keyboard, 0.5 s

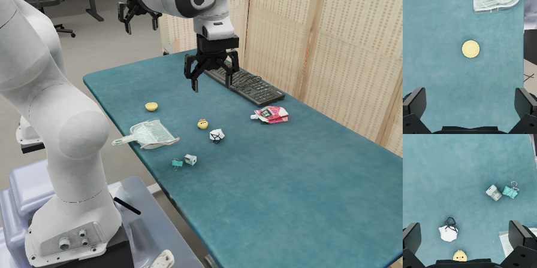R 29 419 824, 3 100 -2, -96 2 -26, 85. L -205 365 1147, 2 100 -2, -89 1 -46, 85. Camera 677, 0 57 82, 100 0 0

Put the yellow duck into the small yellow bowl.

R> d1 r35 s41
